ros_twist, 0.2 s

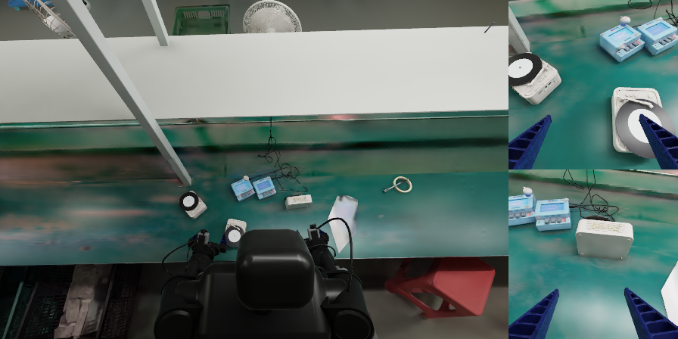R 259 -215 151, 80 17 -57, 22 -98 2, 77. L 251 214 144, 82 -14 -55, -17 -98 -1, 103. Camera 45 6 1254, 43 1 -90, -2 -100 -2

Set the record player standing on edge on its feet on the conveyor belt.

right_twist: {linear: {x: 0.059, y: 0.006, z: 0.002}, angular: {x: -0.28, y: 0.24, z: 0.48}}
right_gripper: {position: 0.076}
left_twist: {linear: {x: 0.000, y: 0.000, z: 0.000}, angular: {x: 0.00, y: 0.00, z: 0.00}}
left_gripper: {position: 0.103}
